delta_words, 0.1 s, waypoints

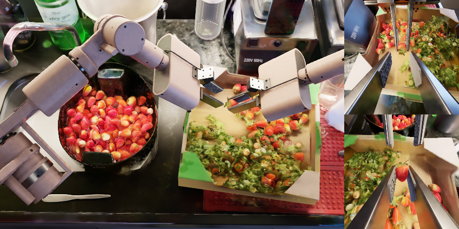R 157 816 447, -70 71 2, 5 3 100, 19. L 108 786 454, 70 71 -4, -4 -1 -100, 33. Camera 896, 0 89 46, 100 0 0

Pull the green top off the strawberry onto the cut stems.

R left 1 up 1 away 3 tipaway 1 close 1 L right 1 down 1 tipaway 0 open 1
